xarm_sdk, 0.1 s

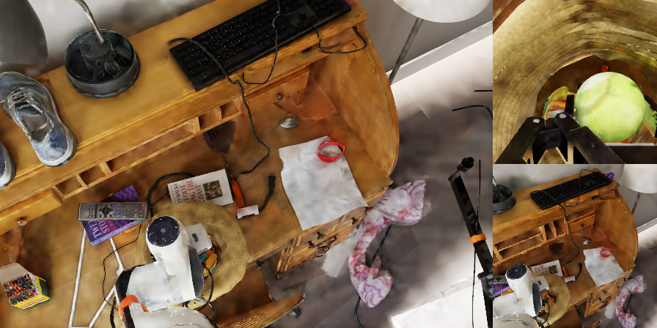R 571 -111 101, -2 1 -100, 87 50 -2, 62. Camera 255 -60 1403, 30 -27 -91, -66 -75 0
arm.set_servo_cartesian([570.8, -110.9, 100.6, -179.0, -0.9, 119.9])
arm.set_gripper_position(620)

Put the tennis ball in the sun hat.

arm.set_servo_cartesian([570.6, -111.0, 87.6, -179.9, -0.1, 119.9])
arm.set_gripper_position(222)
